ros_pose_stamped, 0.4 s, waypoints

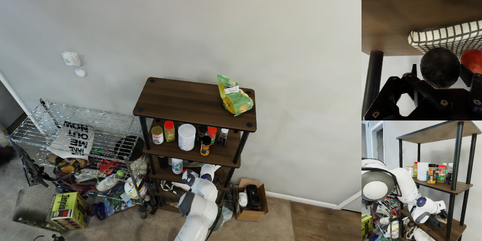R 833 -101 54, 81 -1 -59, 1 100 0, 75. Camera -20 -75 1469, 63 15 -76, 23 -97 0
pose: {position: {x: 0.8326, y: -0.1013, z: 0.0541}, orientation: {x: 0.006, y: 0.891, z: 0.000, w: 0.454}}
gripper: {position: 0.0752}

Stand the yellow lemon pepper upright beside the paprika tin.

pose: {position: {x: 0.6779, y: -0.0810, z: 0.1078}, orientation: {x: 0.035, y: 0.926, z: -0.011, w: 0.375}}
gripper: {position: 0.0748}
